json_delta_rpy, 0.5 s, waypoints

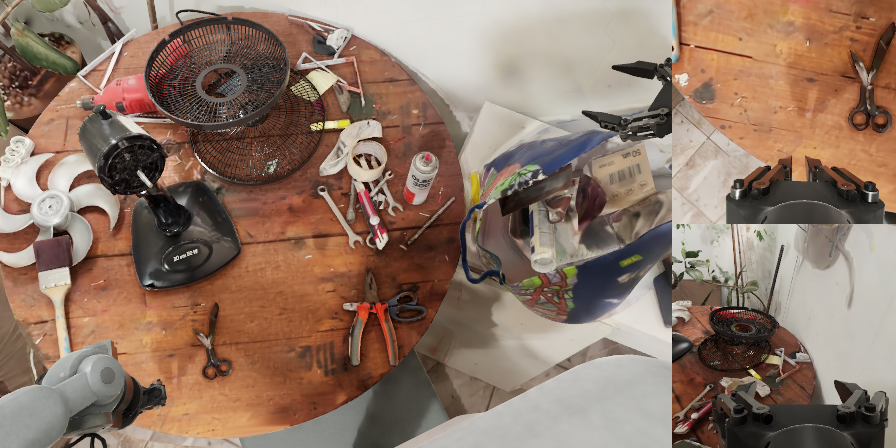R 407 -536 423, 81 38 -45, 49 -86 15, 89. L 307 299 80, 0 0 -100, -11 -99 0, 16. Camera 135 22 1075, 34 -15 -93, -41 -91 0

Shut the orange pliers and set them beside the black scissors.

{"right": {"position": {"x": 157.5, "y": 126.9, "z": 58.3}, "rotation": {"roll": 10.8, "pitch": -9.9, "yaw": -2.1}}, "left": {"position": {"x": -0.1, "y": 0.1, "z": 0.0}, "rotation": {"roll": 0.0, "pitch": 0.0, "yaw": -0.1}, "grip": 0.17}}
